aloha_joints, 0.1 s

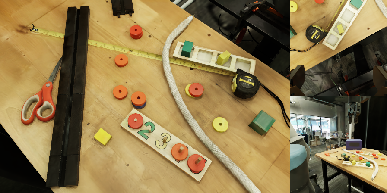R joints -204 -111 107 -84 -87 5, 361 1 308, -2 7 -100, -48 -88 -5, 85. Camera 780 149 538, -30 -35 -89, -75 67 -1
[-3.558, -1.934, 1.873, -1.465, -1.519, 0.079, 1.00]

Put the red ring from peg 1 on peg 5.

[-3.565, -1.856, 1.837, -1.477, -1.476, -0.107, 1.00]
